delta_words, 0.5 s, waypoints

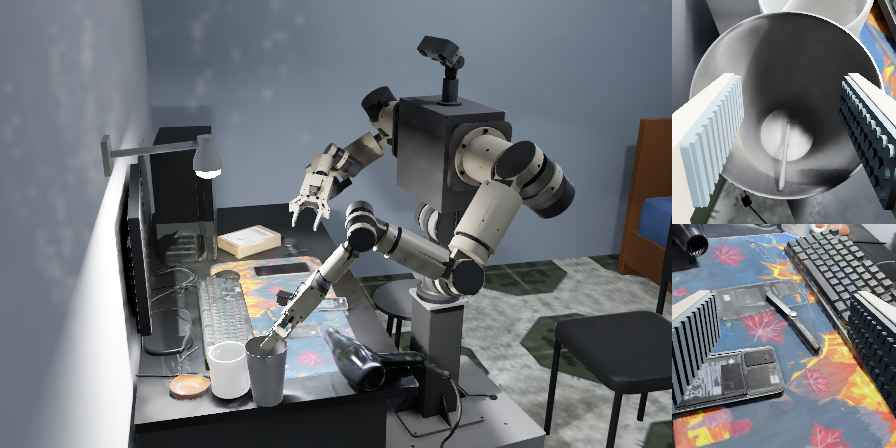R -87 657 1801, -22 45 -86, -97 -14 17, 54. L -139 724 1272, -61 79 11, 18 0 98, 42. Camera 871, 0 34 94, 100 0 0

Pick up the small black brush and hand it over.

R right 0 open 1 L up 36 near 1 tipaway 0 open 10
